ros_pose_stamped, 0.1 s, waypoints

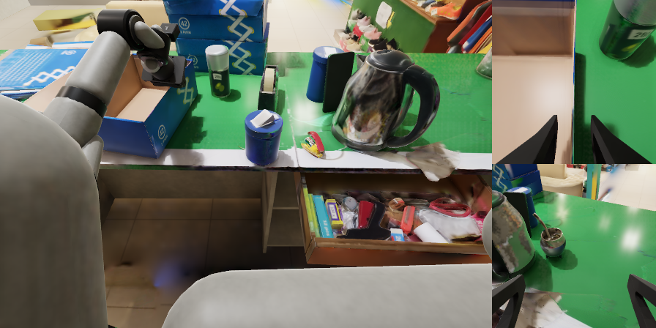R 444 -554 239, 88 38 -30, 39 -92 -2, 89. L 680 232 105, 63 -14 -77, -21 -98 0, 28. Base. Camera 63 63 445, 67 -2 -74, -3 -100 0
right_pose: {position: {x: 0.4442, y: -0.5540, z: 0.2388}, orientation: {x: -0.789, y: -0.158, z: -0.580, w: 0.126}}
right_gripper: {position: 0.0893}
left_pose: {position: {x: 0.6805, y: 0.2323, z: 0.1048}, orientation: {x: 0.934, y: -0.099, z: 0.340, w: 0.039}}
left_gripper: {position: 0.0284}
base: {forward: 0.0000, left: 0.0000, turn_left: 0.000}

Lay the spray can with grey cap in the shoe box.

right_pose: {position: {x: 0.4442, y: -0.5542, z: 0.2386}, orientation: {x: -0.790, y: -0.151, z: -0.581, w: 0.123}}
left_pose: {position: {x: 0.6752, y: 0.2287, z: 0.1331}, orientation: {x: 0.934, y: -0.098, z: 0.341, w: 0.034}}
left_gripper: {position: 0.0298}
